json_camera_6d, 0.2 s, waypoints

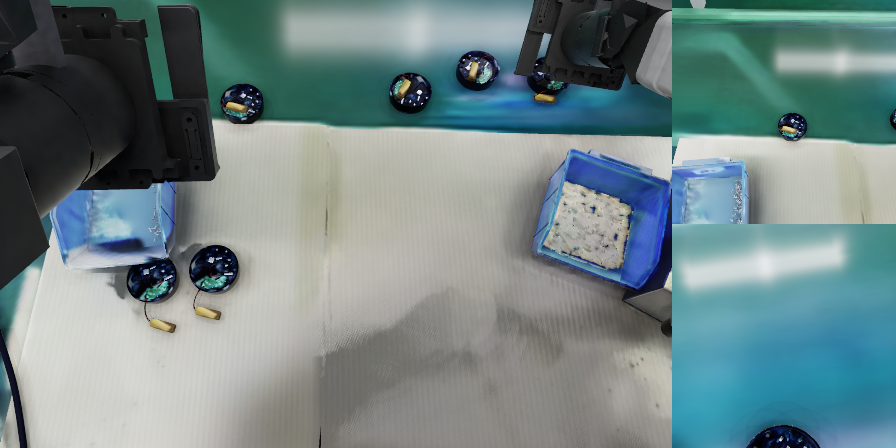R 295 -205 636, 14 -36 92, 98 19 -7, 74. L -139 -66 354, -2 -47 88, 100 -2 1, 74. Camera 537, 0 -35 -94
{"right": {"position": [0.295, -0.205, 0.636], "rotation": [0.145, -0.916, -0.374, 0.980, 0.185, -0.075], "gripper": 0.074}, "left": {"position": [-0.139, -0.066, 0.354], "rotation": [-0.013, -0.883, -0.469, 1.000, -0.019, 0.008], "gripper": 0.074}}

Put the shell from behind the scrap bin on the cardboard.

{"right": {"position": [0.294, -0.205, 0.635], "rotation": [0.143, -0.916, -0.375, 0.980, 0.184, -0.075], "gripper": 0.046}, "left": {"position": [-0.139, -0.066, 0.354], "rotation": [-0.013, -0.883, -0.468, 1.000, -0.019, 0.008], "gripper": 0.074}}
